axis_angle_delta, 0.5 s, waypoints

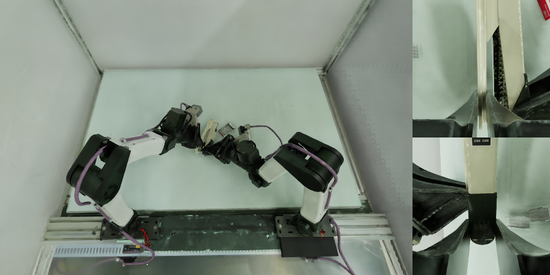R 288 23 53, 67 67 -32, 2 -45 -89, 27. L 324 61 52, 44 -59 -68, -49 -79 36, 8. Camera -104 35 867, 48 0 -88, -1 -100 -1

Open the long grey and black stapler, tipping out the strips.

right position: 0.6 0.1 0.8; rotation: 0.22 -0.69 -0.69 3.3; gripper: 0.0
left position: 0.2 -0.2 0.9; rotation: -0.65 -0.02 0.76 1.9; gripper: 0.0
